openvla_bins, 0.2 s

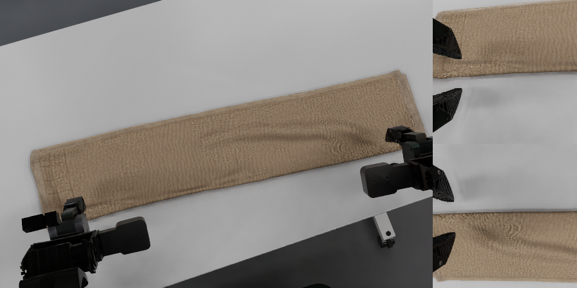R 340 16 1103, -10 -11 99, -20 -97 -12, 45. L -246 145 1060, -9 -10 99, 20 97 12, 44. Camera 1084, 0 -33 -94

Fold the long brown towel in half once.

128 128 131 128 128 128 116 128 127 131 128 128 128 116
